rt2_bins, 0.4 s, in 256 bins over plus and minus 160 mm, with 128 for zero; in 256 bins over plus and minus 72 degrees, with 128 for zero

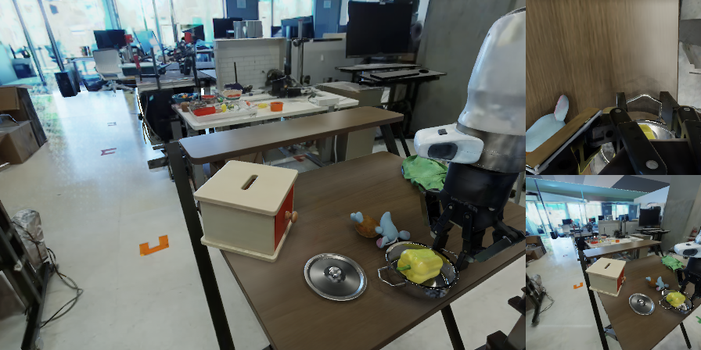R 479 61 29, 0 0 -100, -100 -2 0, 37. Camera 264 457 356, 84 -30 -46, -35 -94 -2

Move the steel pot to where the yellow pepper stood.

0 128 128 128 128 128 128 88
